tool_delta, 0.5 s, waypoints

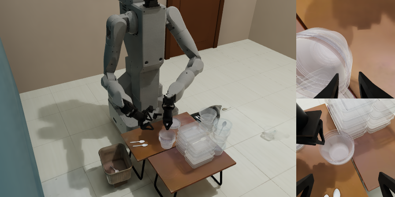R 21 1102 1314, 74 67 8, 7 3 -100, 89. L 135 1220 1416, -2 98 -18, 7 18 98, 28. Base. Camera 1338, 0 56 83, 100 0 0

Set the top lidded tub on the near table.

R533505516505508495501 L489501439503505498562 B500500499
